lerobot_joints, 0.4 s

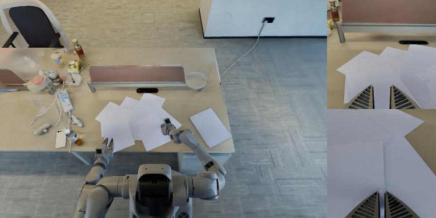R joints -34 -29 -34 -115 65 -61 -40, 556 -21 20, 61 29 -74, 42 -91 -1, 8. L joints 124 16 -38 -163 -45 30 8, 353 344 191, 88 2 -47, 2 -100 0, 26. Camera -143 -42 1385, 53 1 -85, 1 -100 -1
{"right_j1.pos": -34.4, "right_j2.pos": -29.3, "right_j3.pos": -34.3, "right_j4.pos": -115.2, "right_j5.pos": 65.1, "right_j6.pos": -61.2, "right_j7.pos": -40.0, "right_grip.pos": 7, "left_j1.pos": 124.2, "left_j2.pos": 16.2, "left_j3.pos": -38.4, "left_j4.pos": -163.0, "left_j5.pos": -44.7, "left_j6.pos": 30.2, "left_j7.pos": 7.5, "left_grip.pos": 22}

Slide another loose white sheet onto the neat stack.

{"right_j1.pos": -33.4, "right_j2.pos": -29.2, "right_j3.pos": -32.9, "right_j4.pos": -117.0, "right_j5.pos": 69.4, "right_j6.pos": -63.8, "right_j7.pos": -43.8, "right_grip.pos": 0, "left_j1.pos": 124.2, "left_j2.pos": 16.2, "left_j3.pos": -38.4, "left_j4.pos": -163.0, "left_j5.pos": -44.7, "left_j6.pos": 30.2, "left_j7.pos": 7.5, "left_grip.pos": 23}
